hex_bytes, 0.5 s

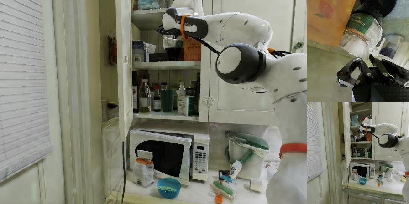R 65 -291 1053, -28 23 93, -82 45 -35, 33. Camera 551, 0 12 99, 100 -1 0

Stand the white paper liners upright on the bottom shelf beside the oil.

7EA7FE7BD8008008009D5
